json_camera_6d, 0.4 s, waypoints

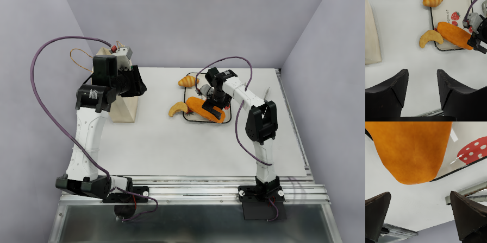R 204 -54 1038, 4 42 90, 55 -76 33, 87. L -166 -128 760, 30 -37 88, 95 1 -32, 40. Camera 963, 1 -50 -87
{"right": {"position": [0.204, -0.054, 1.038], "rotation": [-0.834, -0.485, 0.263, 0.551, -0.765, 0.335], "gripper": 0.087}, "left": {"position": [-0.166, -0.128, 0.760], "rotation": [-0.109, -0.930, -0.351, 0.948, 0.009, -0.317], "gripper": 0.040}}

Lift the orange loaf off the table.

{"right": {"position": [0.196, -0.028, 1.083], "rotation": [-0.824, -0.498, 0.269, 0.565, -0.751, 0.342], "gripper": 0.087}, "left": {"position": [-0.166, -0.128, 0.760], "rotation": [-0.109, -0.930, -0.351, 0.948, 0.009, -0.317], "gripper": 0.040}}
